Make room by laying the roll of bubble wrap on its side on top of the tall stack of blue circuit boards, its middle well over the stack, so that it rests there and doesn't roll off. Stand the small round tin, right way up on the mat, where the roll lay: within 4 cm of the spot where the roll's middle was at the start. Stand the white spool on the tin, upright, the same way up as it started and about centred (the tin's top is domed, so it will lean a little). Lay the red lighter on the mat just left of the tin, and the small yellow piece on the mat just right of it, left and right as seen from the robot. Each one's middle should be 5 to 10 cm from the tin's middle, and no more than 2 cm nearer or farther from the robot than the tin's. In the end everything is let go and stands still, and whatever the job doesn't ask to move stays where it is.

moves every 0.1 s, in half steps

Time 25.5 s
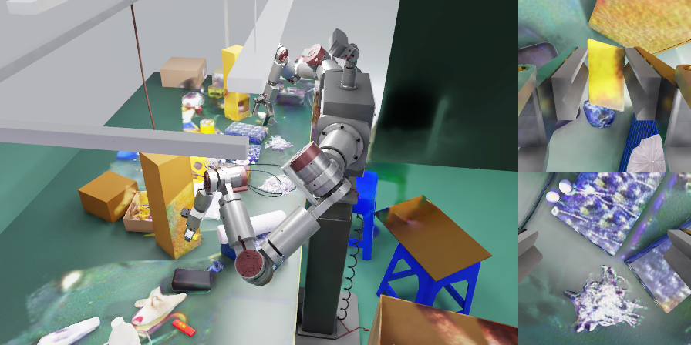C534 R498739711470595502449482584083e543696753 L440745513472589536535475590026e494697435

L504500499
hold
hold
hold
L504504512502504500490e499502504
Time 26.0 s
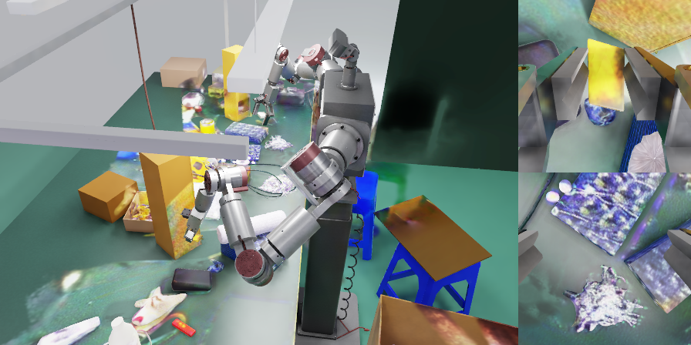C534 R498739711470595502449482584083e543696753 L441745514472589536535475590026e493697435

L514514544502514498490e488508518
L529528587502530498490e475512540
L543536629504546501490e468516557
L563540659506556501490e462518574
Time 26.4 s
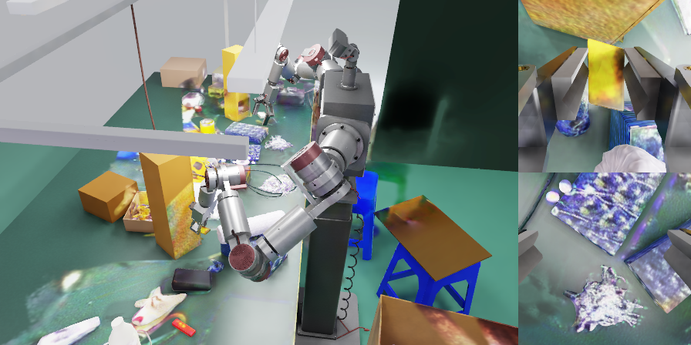C534 R498739711470595502449482584083e543696753 L448752533483589543557474578026e489699444

L584542678507564503490e457516591
L602540687507572507490e457510605
L616538685508576511490e460504615
L626536674508576515490e465496620
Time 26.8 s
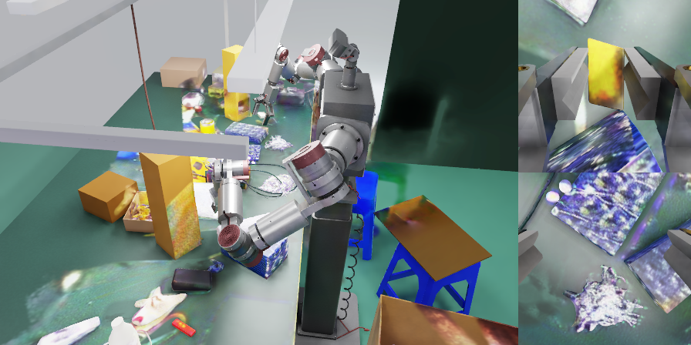C534 R498739711470595502449482584083e543696753 L470761570502586550590476536026e481701465

L631536655507576517490e473490621
L628536633505572520490e481484620
L617534610505566521490e490478611
L601530586505560521490e496478596
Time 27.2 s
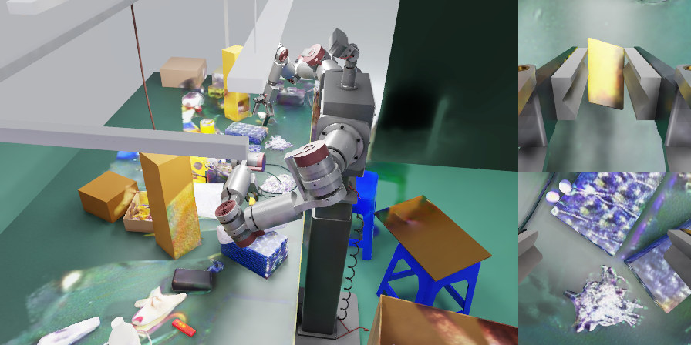C534 R498739711470595502449482584083e543696753 L495770595515586549598491485026e477698487

L582526563505548520490e501480579
L561522544502534514490e502482558
L534512523501520508490e503488536
L514502510501508504490e502496514
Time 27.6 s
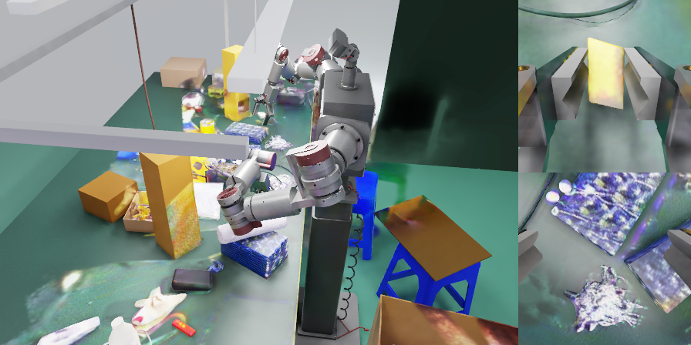C534 R498739711470595502449482584083e543696753 L505773603519586547594499465026e477695498

hold
hold
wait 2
L500512500
L500522500
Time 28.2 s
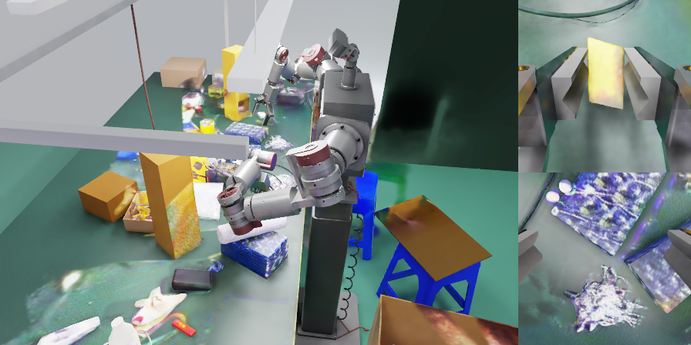C534 R498739711470595502449482584083e543696753 L505774603518587547593500464026e478695499

L502526500
L502526500
L502526500
L502524500
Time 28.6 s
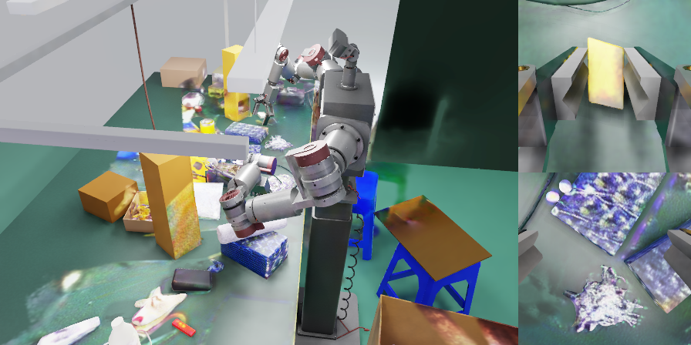C534 R498739711470595502449482584083e543696753 L505779603518587547593500464026e479698498

L502516500
L502510500
L502512500
L502508500500500500516
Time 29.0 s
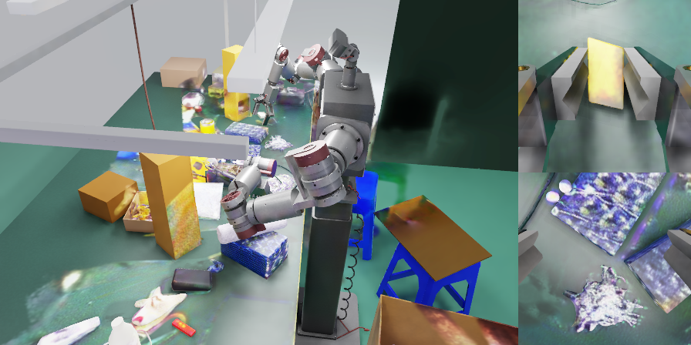C534 R498739711470595502449482584083e543696753 L505782603518587547593500464026e480699498

L502504500500500500516
L500500500500500500513
hold
hold
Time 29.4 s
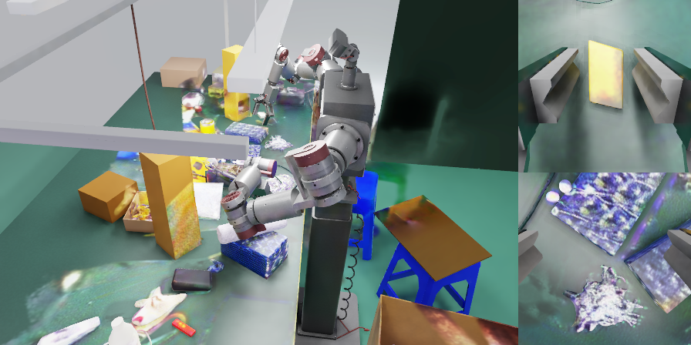C534 R498739711470595502449482584083e543696753 L505782603518587547593500464040e480699498

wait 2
L500488500
L500476500
L500472500
L498470500
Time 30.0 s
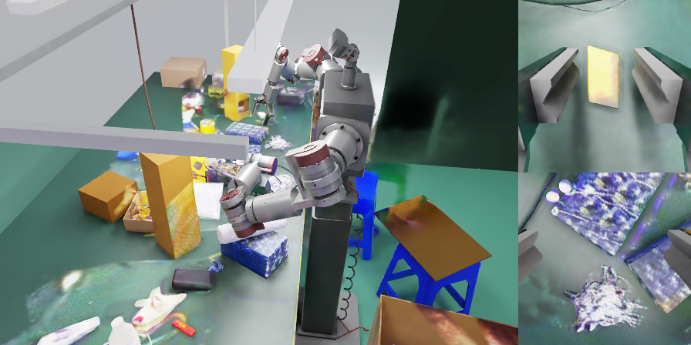C534 R498739711470595502449482584083e543696753 L506778603518587546593500464040e479697499

L498476500
L498480500500500500507
L500482500500500500507
L498488500500500500505
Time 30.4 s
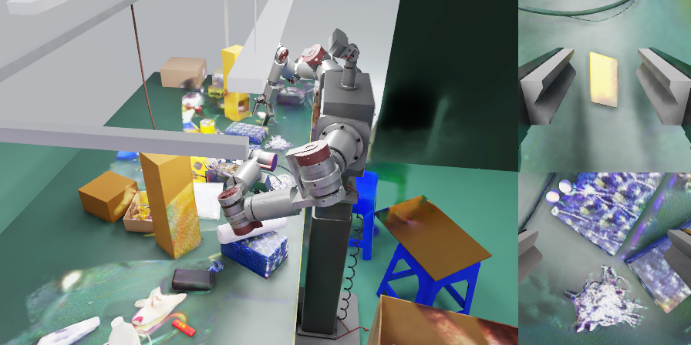C534 R498739711470595502449482584083e543696753 L506774603518587546593500464045e478695499

L498496500
hold
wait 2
L480494487498498500500e493490493
L430472451488490504500e474464473
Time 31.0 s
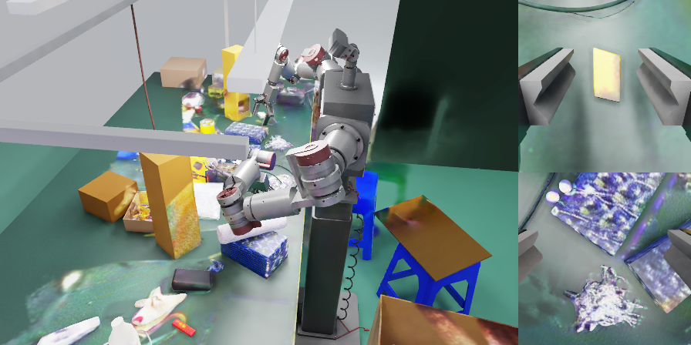C534 R498739711470595502449482584083e543696753 L505774602518587546593499464046e477695498

L375438403479480505500e457430452
L347398364473474508500e449398427
L349360336473472508500e455376410
L378332324477476505500e469370395
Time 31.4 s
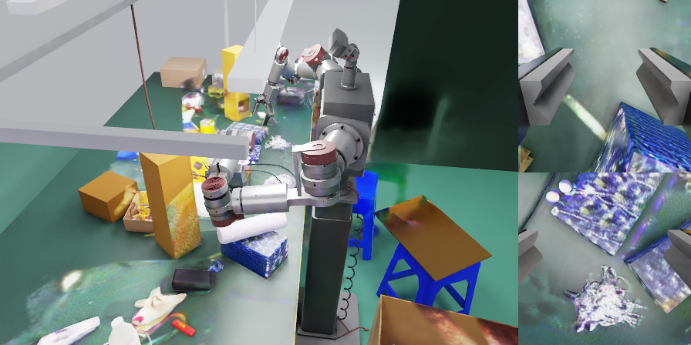C534 R498739711470595502449482584083e543696753 L475751571508595529598497482046e468673482

L416324324480478503500e489378393
L453340343484484504500e506398402
L480374376491492505500e513424421
L493422422496496503500e513456448
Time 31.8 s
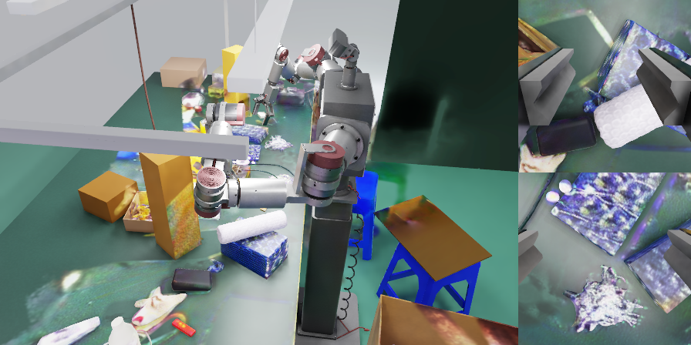C534 R498739711470595502449482584083e543696753 L467724543504598519600498491046e467655466

L495468468e507482477
L499492494
hold
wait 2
L477520483497486496500e502506488
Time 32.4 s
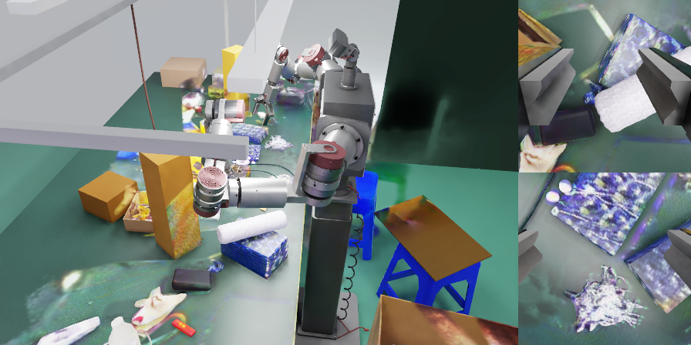C534 R498739711470595502449482584083e543696753 L467720539504598520600498492046e468653462

L418572423490450485500e513522452
L361642324480408477500e530542411
L353694208468382476500e548550384
L423626291476426485500e534530426
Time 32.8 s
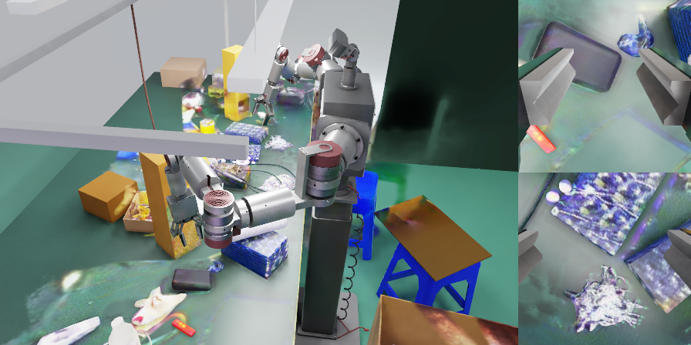C534 R498739711470595502449482584083e543696753 L442748501508599508585489552046e475660446

L466618252470432488500e541524433
L487628183460422490500e552524424
L508582275473448492500e537514448
L517536376485474496500e520506473
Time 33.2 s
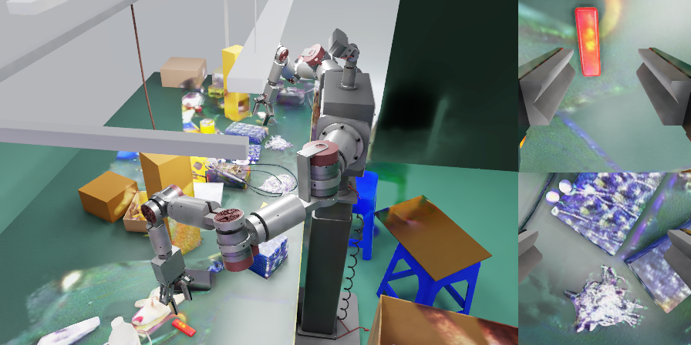C534 R498739711470595502449482584083e543696753 L439767455514599492556498583046e482664435

L508516440492488499500e510502488
L506508475496494499500
hold
hold
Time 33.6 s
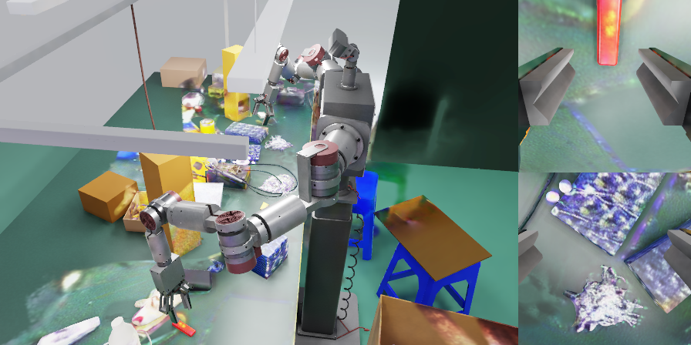C534 R498739711470595502449482584083e543696753 L440768450515598490553500585046e483664433

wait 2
L500512500
L500524502500502500500
L502528502
L504530501500504500500
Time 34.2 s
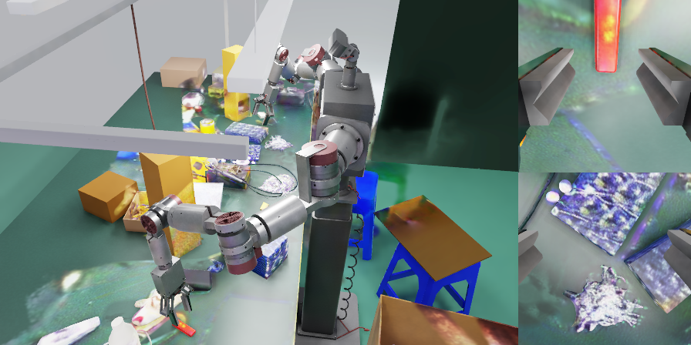C534 R498739711470595502449482584083e543696753 L440772450514599491554500584046e482665434

L504530501
L505530503
L503530504500502500500
L502522502
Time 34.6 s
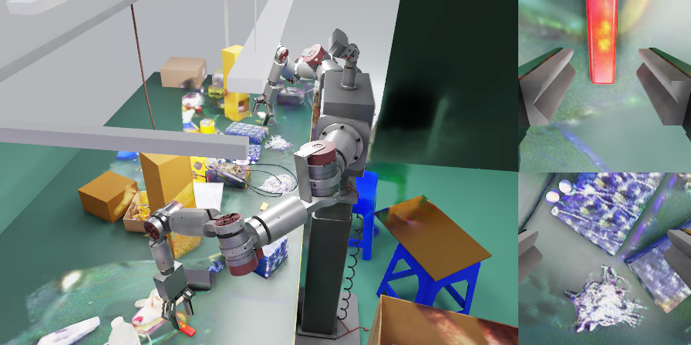C534 R498739711470595502449482584083e543696753 L441778451514599491555500583046e482667435

L502520500
L502524500
L502516500
L502514500
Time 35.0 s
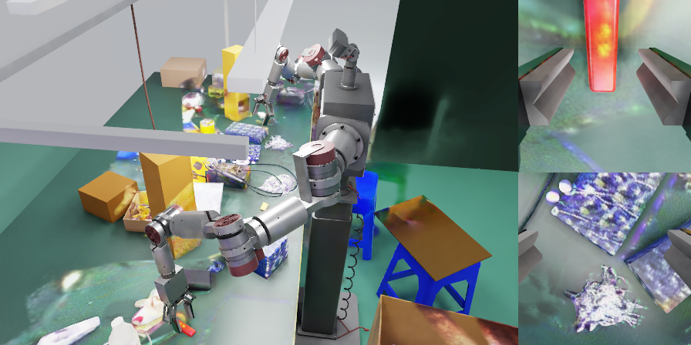C534 R498739711470595502449482584083e543696753 L441782451514599490555500583046e481669436

L500518500
L502514500
L502506500
L500504500
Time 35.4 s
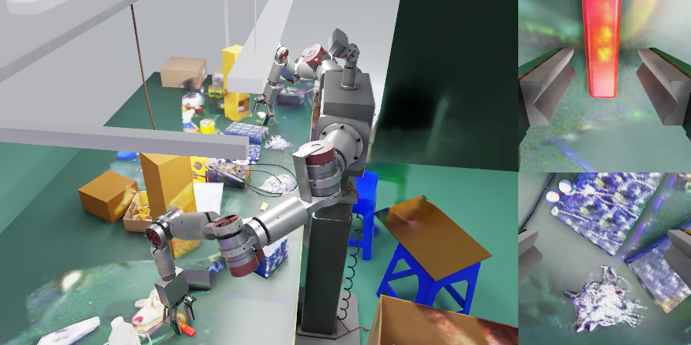C534 R498739711470595502449482584083e543696753 L441784451514599490555500583046e481669437

L500504500500500498460
L500502500500500498460
L500500500500500500466
L502500500500500500479
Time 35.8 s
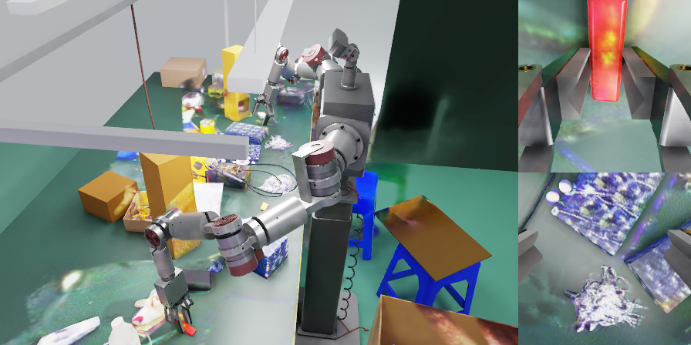C534 R498739711470595502449482584083e543696753 L441784451515598490555500583022e481670437

L500500500500500500479
L500500500500500500479
L500488500
L500476500
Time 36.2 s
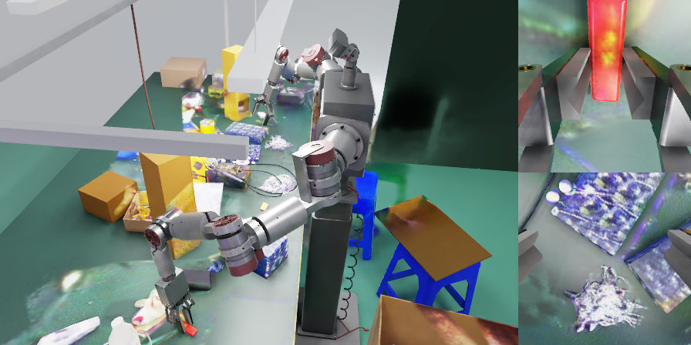C534 R498739711470595502449482584083e543696753 L441784450515598490555500583022e481670437

L500470500
L498470500
L498470500
L498472500
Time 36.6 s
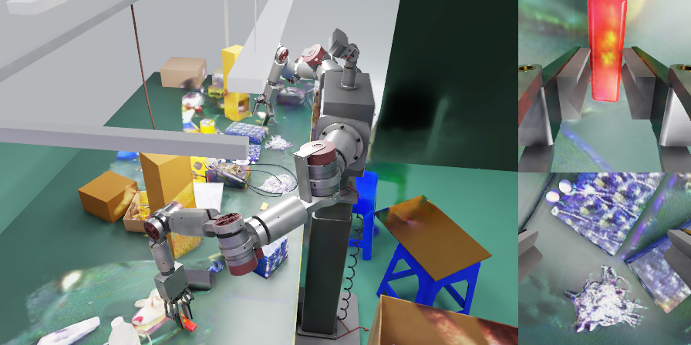C534 R498739711470595502449482584083e543696753 L441777451515598490555500583022e482667435

L498484500
L498496500
hold
hold
L494492529504508501490e497498505
